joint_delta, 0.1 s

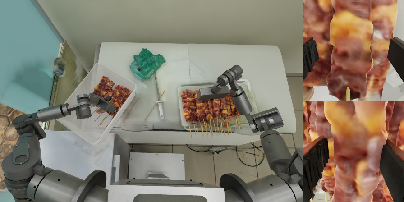R joints 144 -64 -121 -77 39 120 31, 489 -304 128, -1 0 -100, 12 -99 0, 41. L joints 43 41 -17 -106 -55 67 -44, 454 313 81, 14 -35 -92, -51 -83 24, 64. Camera 72 42 1310, 32 1 -95, 2 -100 0

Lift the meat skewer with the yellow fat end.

R527488505487502539513488 L446508488472472574484499
